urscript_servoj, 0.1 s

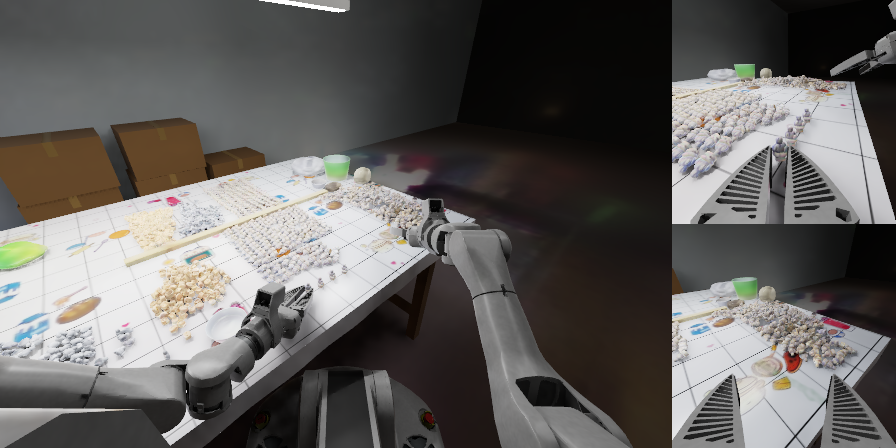R joints -68 1 0 -101 1 -55 0, 506 -220 93, 88 2 -47, 1 -100 -2, 119. L joints 39 65 104 -114 -55 -24 40, 304 106 22, 89 -36 -29, -38 -92 -1, 19. Base. Camera -240 25 558, 86 0 -51, 0 -100 0
servoj([-1.1869, 0.0112, 0.0034, -1.7655, 0.0098, -0.9643, 0.0051]) # right
rq_move(1) # right
servoj([0.6868, 1.1418, 1.8167, -1.9937, -0.9514, -0.4256, 0.6904]) # left
rq_move(215) # left
set_base([0.000, 0.000, 0.0000])

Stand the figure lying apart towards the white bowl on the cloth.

servoj([0.6948, 1.1271, 1.8166, -1.9718, -0.9514, -0.4347, 0.6879]) # left
rq_move(220) # left
set_base([0.000, 0.000, 0.0007])
